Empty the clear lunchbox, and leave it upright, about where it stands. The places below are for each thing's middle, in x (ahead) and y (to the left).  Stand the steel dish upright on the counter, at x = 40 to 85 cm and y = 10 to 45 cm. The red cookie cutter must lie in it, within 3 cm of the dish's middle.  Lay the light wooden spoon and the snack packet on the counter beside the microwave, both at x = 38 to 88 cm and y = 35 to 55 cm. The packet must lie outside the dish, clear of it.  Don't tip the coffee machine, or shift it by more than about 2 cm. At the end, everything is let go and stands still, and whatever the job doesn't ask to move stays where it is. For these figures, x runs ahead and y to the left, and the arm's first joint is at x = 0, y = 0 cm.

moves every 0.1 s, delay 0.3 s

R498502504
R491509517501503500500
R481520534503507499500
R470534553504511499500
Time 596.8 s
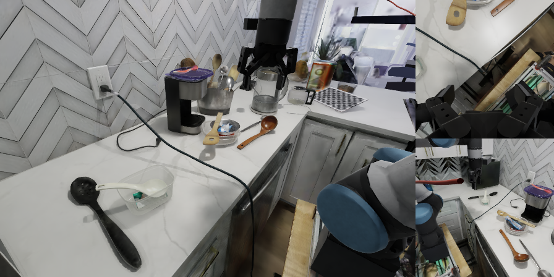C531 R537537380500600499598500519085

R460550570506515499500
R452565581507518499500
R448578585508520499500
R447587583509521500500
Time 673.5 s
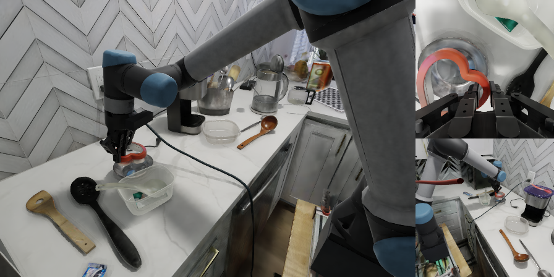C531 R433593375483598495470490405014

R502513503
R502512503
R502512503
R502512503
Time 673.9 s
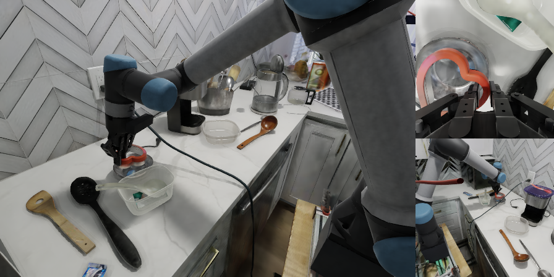C531 R433596376483598495470490405014

R502511503
R502510503
R502509503
R502508503
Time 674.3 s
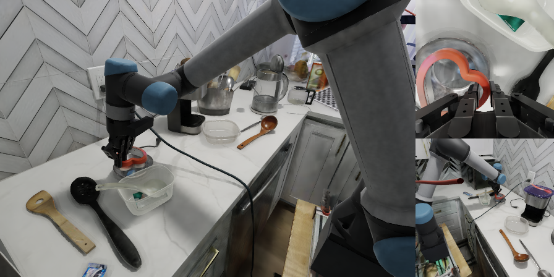C531 R433598376483598495470490405014

R503508503
R503508503
R503508503
R502508502
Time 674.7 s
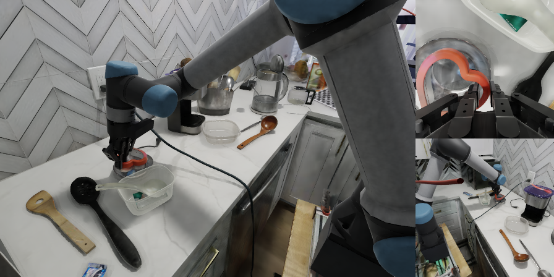C531 R433599376483598495470490405014

R502507502
R502507502
R502507502
R502507503
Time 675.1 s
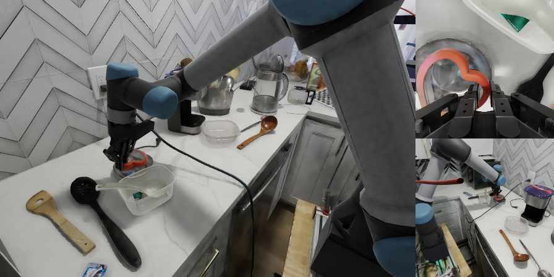C531 R433601376483598495470490405014

R502507503
R502507503
R502506502
R502506502
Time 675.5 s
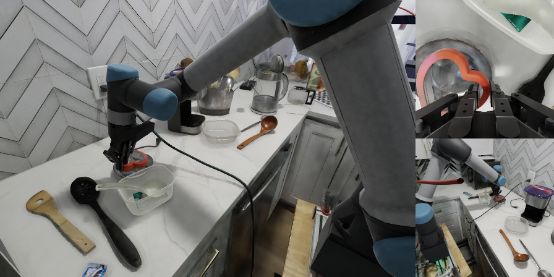C531 R433601376483598495470490405014

R502506502
R502505502
R502505502
R503504502
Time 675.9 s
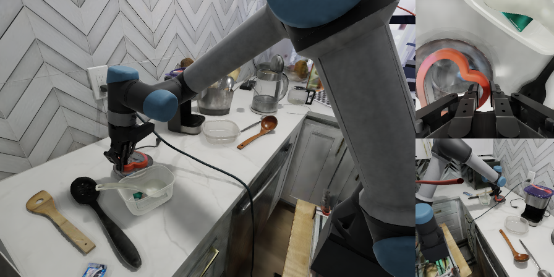C531 R433602376483598495470490405014

R503504502
R502503502
R502502502
hold
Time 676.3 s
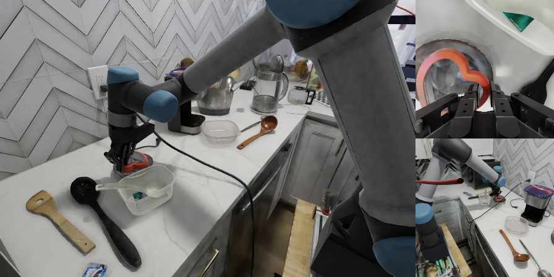C531 R433603376483598495470490405014

hold
hold
hold
hold
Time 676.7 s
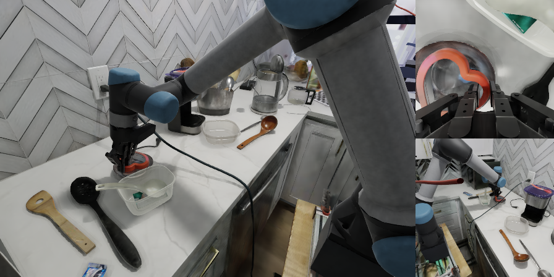C531 R434604377483598495470490405014

R499499499500500500520
R499499499500500500520
R499499499500500500520
R499499499500500500520
R499499500500500500518
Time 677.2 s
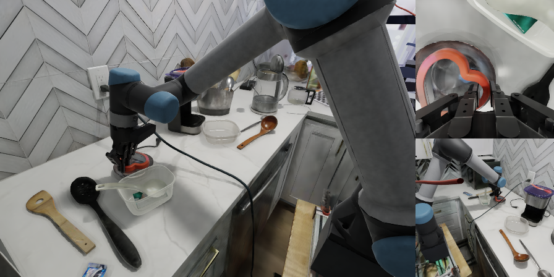C531 R434604377483598495470490405014

hold
hold
hold
hold
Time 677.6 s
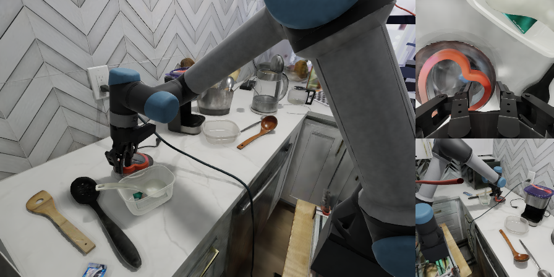C531 R434604377483598495469490405034

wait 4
R500495499
R500490499
R500485500
R500480500
R500476500501500500540
R500474501501500501540
R500473501501500501540
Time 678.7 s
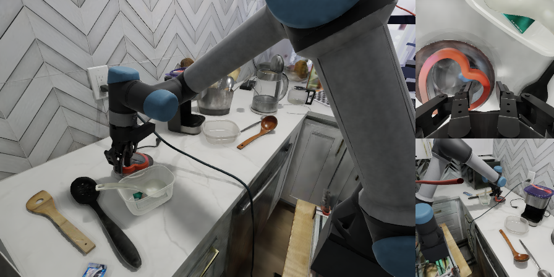C531 R434603377484599495470490405034

R499473501500500501540
R499473501500500501540
R499473501500500500527
R500473501500500500512
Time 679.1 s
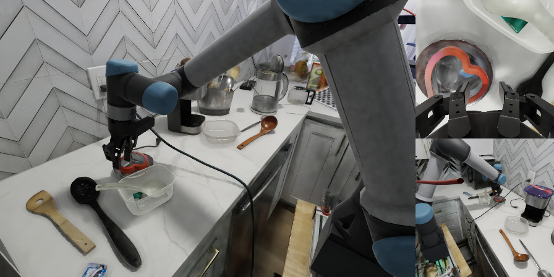C531 R434598377484599495470490405043

R500473501501500500511
R500473501501500501506
R500473501
R500478501
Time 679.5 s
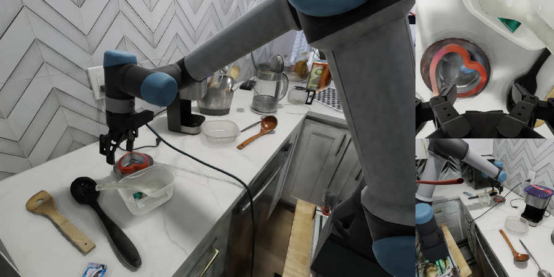C531 R434593377484599495470490405079

R500483501
R500488501
R500492501
R500494501
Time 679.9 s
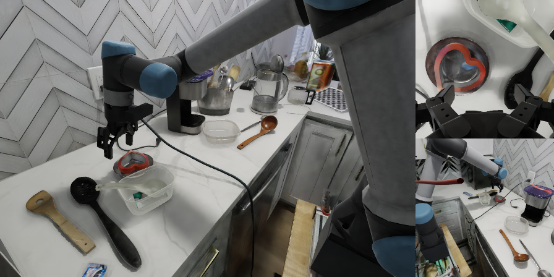C531 R434588377484599495470490405085

R500497501
hold
hold
hold
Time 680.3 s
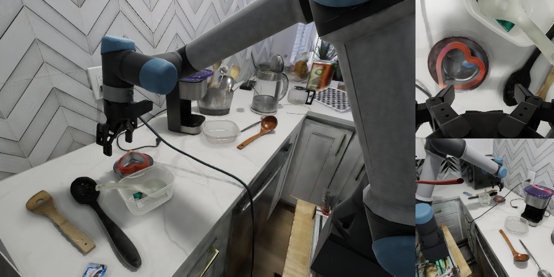C531 R434585377483598495470490405085

hold
hold
hold
hold
R500502500
R500502500
R500502500
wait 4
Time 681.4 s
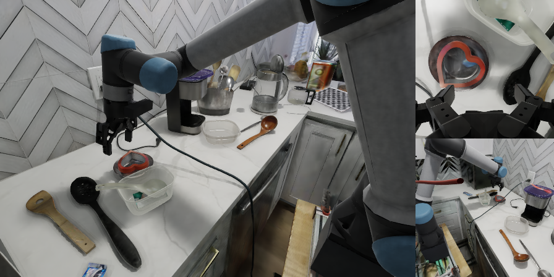C531 R434585377483598496470490405085

hold
hold
hold
hold
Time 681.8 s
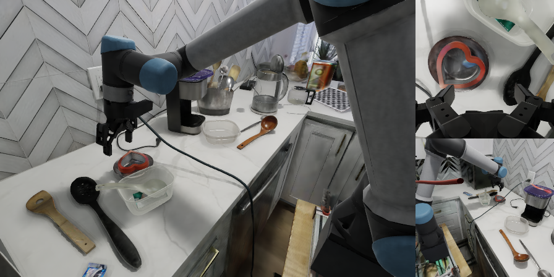C531 R434585377483598495470490405085

hold
hold
hold
hold
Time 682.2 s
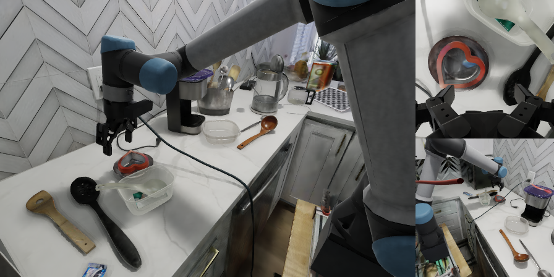C531 R434585377483598495470490405085

done
